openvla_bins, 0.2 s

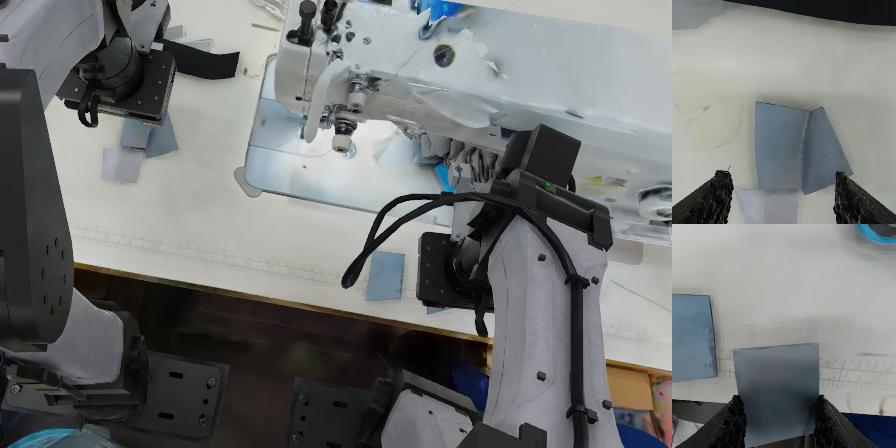R 120 68 689, -11 28 95, 99 11 8, 35. L -221 -129 700, -10 17 98, 98 18 7, 52. Camera 708, 12 -28 -95

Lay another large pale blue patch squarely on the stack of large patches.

128 128 128 128 128 128 87 128 127 128 128 128 128 141
